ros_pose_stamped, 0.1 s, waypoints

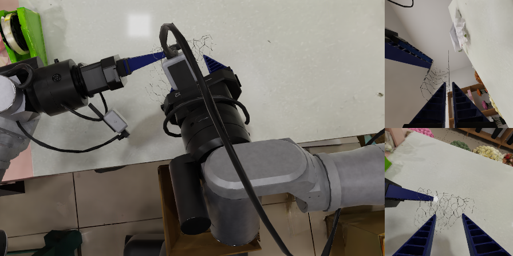R 457 -26 201, 76 20 -62, 40 -89 21, 46. L 483 26 168, 26 -97 0, 30 8 -95, 13. Camera 287 -11 849, 9 -2 -100, 0 -100 2
right_pose: {position: {x: 0.4573, y: -0.0264, z: 0.2009}, orientation: {x: 0.870, y: 0.233, z: 0.436, w: 0.004}}
right_gripper: {position: 0.0465}
left_pose: {position: {x: 0.4835, y: 0.0259, z: 0.1677}, orientation: {x: 0.020, y: 0.707, z: -0.677, w: 0.204}}
left_gripper: {position: 0.0129}

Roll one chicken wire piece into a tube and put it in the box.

right_pose: {position: {x: 0.4575, y: -0.0270, z: 0.1985}, orientation: {x: 0.871, y: 0.232, z: 0.434, w: 0.003}}
right_gripper: {position: 0.0000}
left_pose: {position: {x: 0.4821, y: 0.0253, z: 0.1680}, orientation: {x: 0.021, y: 0.707, z: -0.678, w: 0.203}}
left_gripper: {position: 0.0145}
